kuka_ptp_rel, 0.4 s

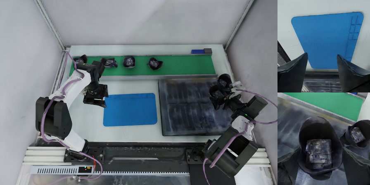R joints -44 64 25 5 -64 -36, 284 -379 141, 89 40 -24, 43 -90 8, 76. L joints -15 92 72 -74 -3 -102, 257 211 122, -3 5 -100, 100 -5 -4, 56. Camera -173 9 950, 50 2 -86, 1 -100 -2

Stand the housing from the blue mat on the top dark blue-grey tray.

R: PTP_REL {A1 -6.99, A2 7.29, A3 4.87, A4 -1.57, A5 -1.59, A6 -4.66}
R: GRIP(62.0)
L: GRIP(56.1)
